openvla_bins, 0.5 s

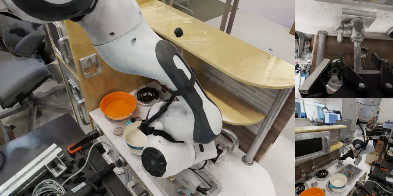R 210 150 795, 58 2 82, -72 -47 52, 64. Camera 777, 0 -72 -69

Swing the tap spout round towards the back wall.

134 128 137 127 128 128 185
